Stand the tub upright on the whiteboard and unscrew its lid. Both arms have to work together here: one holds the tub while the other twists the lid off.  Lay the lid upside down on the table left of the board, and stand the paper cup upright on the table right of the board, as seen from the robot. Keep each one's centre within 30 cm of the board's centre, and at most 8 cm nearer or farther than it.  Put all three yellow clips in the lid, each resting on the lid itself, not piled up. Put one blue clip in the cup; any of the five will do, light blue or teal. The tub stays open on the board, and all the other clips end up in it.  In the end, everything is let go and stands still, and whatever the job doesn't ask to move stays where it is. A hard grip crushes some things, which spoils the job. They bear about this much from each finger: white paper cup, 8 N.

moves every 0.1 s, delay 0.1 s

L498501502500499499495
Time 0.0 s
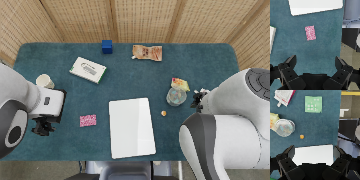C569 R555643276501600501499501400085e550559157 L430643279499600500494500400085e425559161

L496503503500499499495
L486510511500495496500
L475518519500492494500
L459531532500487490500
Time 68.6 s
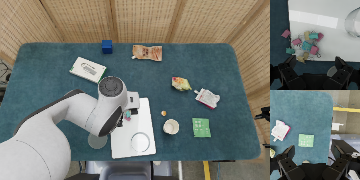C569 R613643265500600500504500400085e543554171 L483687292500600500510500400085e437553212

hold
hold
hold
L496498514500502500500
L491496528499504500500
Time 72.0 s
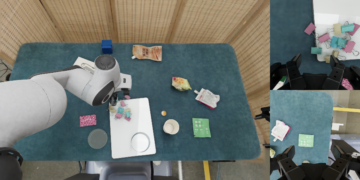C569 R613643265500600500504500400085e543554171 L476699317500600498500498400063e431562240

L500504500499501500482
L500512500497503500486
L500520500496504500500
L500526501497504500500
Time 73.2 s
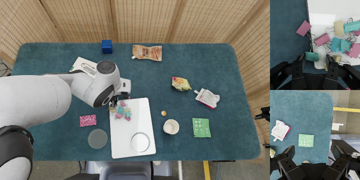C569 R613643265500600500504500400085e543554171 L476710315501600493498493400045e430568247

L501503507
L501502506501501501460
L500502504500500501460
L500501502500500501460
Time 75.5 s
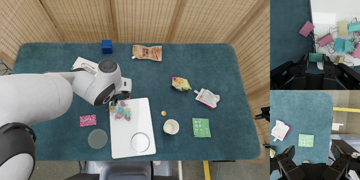C569 R613643265500600500504500400085e543554171 L476710316500600492498492400030e431567245

L519409469503501500490
L529411446506501501490
L533424427507502503490
L536453410508502504490
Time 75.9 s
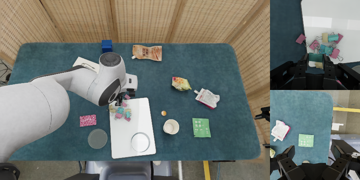C569 R613643265500600500504500400085e543554171 L487688305503600491498491400030e434559229

L537476403508502504490
L536489406508500504490
L535494413508499503490
L529495431509498502490
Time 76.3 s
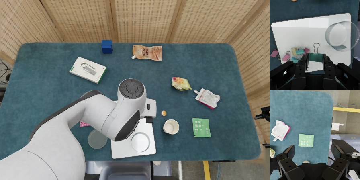C569 R613643265500600500504500400085e543554171 L502683275500600492495492400030e440552206

L524495447509497501490
L514500471509497500490
L507505488508497499490
L501520500507497498490
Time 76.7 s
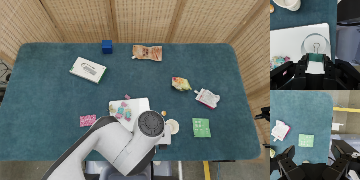C569 R613643265500600500504500400085e543554171 L509683259498600495494495400030e442552196

L499533505506497498490
L500544506505498498490
L502551505503498498490
L506545503501498497490
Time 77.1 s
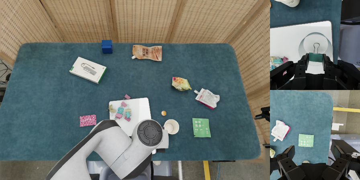C569 R613643265500600500504500400085e543554171 L506693260496600500495500400030e443553203

L509537502500498496490
L511523501500498495490
L511512503501498495490
L510503505502499496490
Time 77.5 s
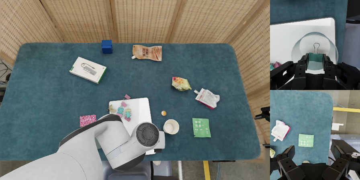C569 R613643265500600500504500400085e543554171 L506702259497600497496497400030e442555217

L509499507503499497490
L508498507504499497490
L507498506504499497490
L505499505503499498490
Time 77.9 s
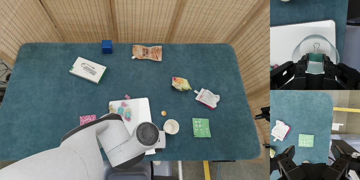C569 R613643265500600500504500400085e543554171 L508702260498600499497499400030e442555219

L503500502
hold
hold
L500501498
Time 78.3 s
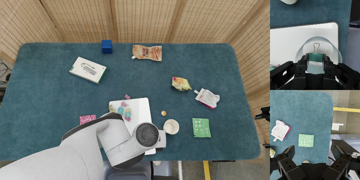C569 R613643265500600500504500400085e543554171 L509702261500600500498500400030e442555219

hold
hold
hold
hold
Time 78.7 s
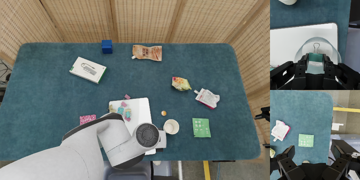C569 R613643265500600500504500400085e543554171 L509702260500600500498500400030e442555219

L499499500500500500514
L499499500500500500507
L499481500500500500507
L499463500
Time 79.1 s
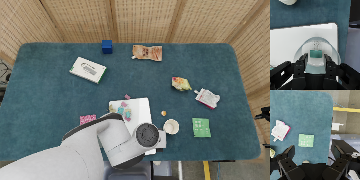C569 R613643265500600500504500400085e543554171 L509702260500600499499499400036e442555216

L496438507500499501500
L489418515502498503500
L484429535503491503500
L481447550502484503500
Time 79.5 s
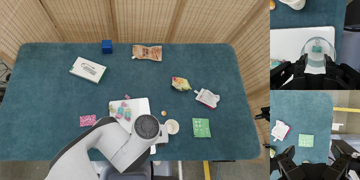C569 R613643265500600500504500400085e543554171 L509685265501600499505499400036e443552203

L476472568499475502500
L472491582495467500500
L472501594492462498519
L476505598490460496519
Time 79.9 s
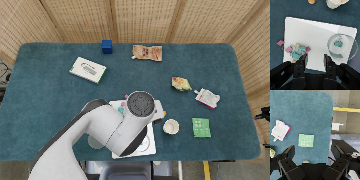C569 R613643265500600500504500400085e543554171 L499677288499600505534505406040e441553204

L483506593490462495515
L488506587491465495507
L494508568492472496500
L499510551493479497500
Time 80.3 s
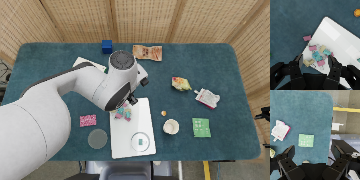C569 R613643265500600500504500400085e543554171 L491679315503600500566498425056e433557227

L504529529494487499500
L507546514495494500500
L509553504496498500500
L510553503
